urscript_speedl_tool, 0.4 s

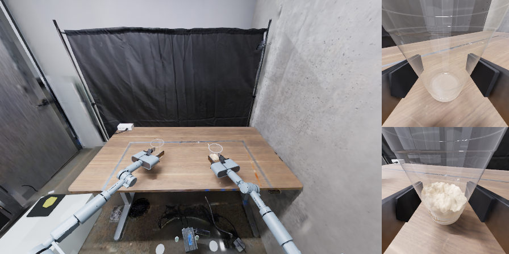R 178 662 673, -34 22 92, 94 0 34, 73. L -229 660 721, 42 25 87, 90 1 -43, 74. Base. Camera 749, 1 52 85, 100 -2 0

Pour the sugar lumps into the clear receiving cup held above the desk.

speedl(in_tool([0.000, 0.000, 0.000, 0.00, 0.00, 0.00]), a=5) # right
rq_move(50) # right
speedl(in_tool([-0.001, 0.280, 0.024, -0.04, -0.42, 0.36]), a=5) # left
rq_move(49) # left
set_base([0.000, 0.000, 0.002])
